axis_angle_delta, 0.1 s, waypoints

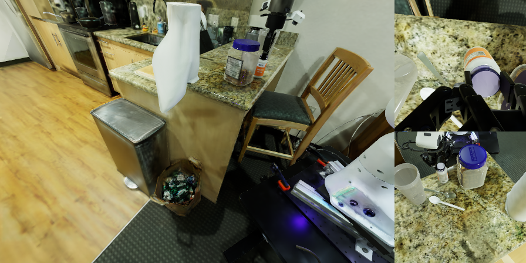R 587 -84 107, 2 -1 -100, -55 83 -2, 39. Camera 20 599 325, 64 -38 -67, -46 -88 6

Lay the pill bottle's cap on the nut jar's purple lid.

position: 0.0 0.1 -0.7; rotation: 0.02 0.03 1.00 26.8; gripper: 0.0
